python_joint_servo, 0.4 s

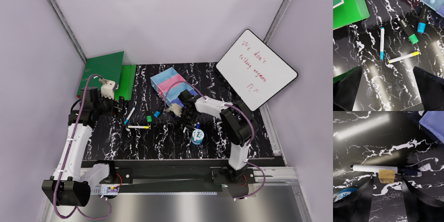R joints 35 107 69 -41 -10 -37, 280 -103 23, 7 25 -96, 96 -30 -1, 44. L joints -2 57 59 -42 15 11, 276 260 222, 72 -28 -63, -34 -94 3, 84. Camera -193 -18 955, 52 4 -85, 0 -100 -4
right.servo_j([0.610, 1.863, 1.197, -0.708, -0.181, -0.648])
right.gripper.move(0.044)
left.servo_j([-0.032, 0.996, 1.021, -0.740, 0.262, 0.187])
left.gripper.move(0.084)

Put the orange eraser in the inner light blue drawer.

right.servo_j([0.610, 1.884, 1.150, -0.639, -0.181, -0.631])
